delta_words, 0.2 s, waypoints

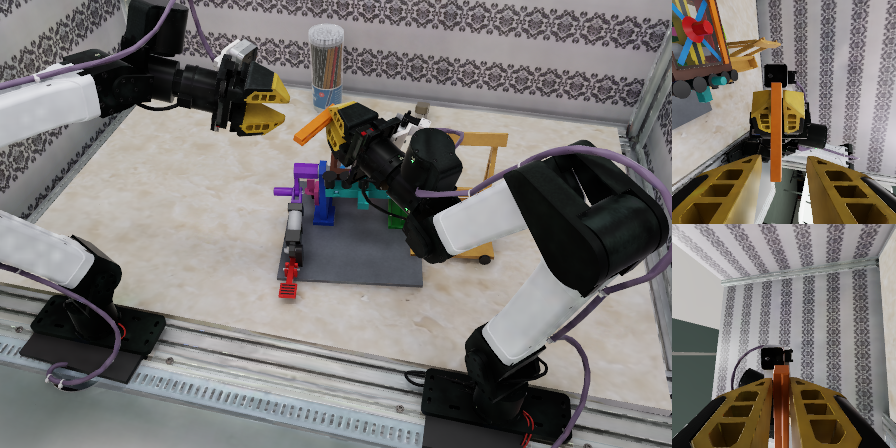R -6 475 707, -64 -25 72, -26 96 10, 10. L -81 447 685, 96 27 -2, 27 -96 -12, 31. Camera 755, 0 70 71, 100 1 0

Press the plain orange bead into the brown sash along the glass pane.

R up 8 tipaway 1 tipleft 1 close 10 L right 0 tipaway 0 close 1
